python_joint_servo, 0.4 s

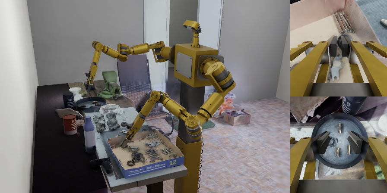R joints -19 46 61 -59 44 101 9, 667 -471 156, 31 0 -95, 1 -100 0, 43. L joints 38 61 -31 -98 -34 84 -49, 569 276 25, 48 -18 -86, -34 -94 1, 9. Camera 936 1678 869, -32 -88 -34, -94 34 0
right.servo_j([-0.337, 0.811, 1.058, -1.025, 0.767, 1.769, 0.163])
right.gripper.move(0.043)
left.servo_j([0.668, 1.064, -0.545, -1.704, -0.600, 1.469, -0.862])
left.gripper.move(0.009)

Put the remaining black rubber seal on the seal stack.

right.gripper.move(0.044)
left.servo_j([0.660, 1.062, -0.550, -1.720, -0.609, 1.488, -0.865])
left.gripper.move(0.002)
